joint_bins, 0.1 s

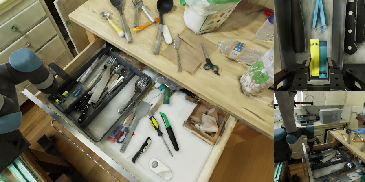R joints -203 -77 162 -175 -90 -24, 266 31 -118, 0 0 -100, 2 -100 0, 23. Camera 232 -451 612, 35 29 -89, 64 -76 1

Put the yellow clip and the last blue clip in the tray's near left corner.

128 133 128 122 128 128 1
